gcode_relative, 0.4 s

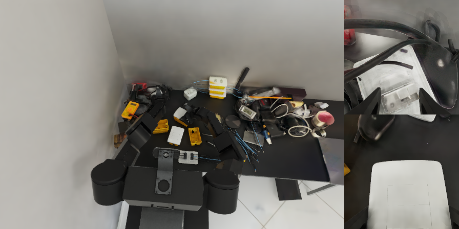R 557 -68 66, 36 59 -73, 86 -51 1, 80. L 716 119 42, 79 16 -59, 19 -98 0, 42. Camera -173 -35 1221, 53 3 -85, 7 -100 1

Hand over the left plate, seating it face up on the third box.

T1 G91 G1 X0.1 Y-0.1 Z-3.0 A0.0 B0.0 C0.0 S64.5
T2 G91 G1 X-3.5 Y-1.5 Z2.1 A0.2 B0.0 C0.1 S25.6
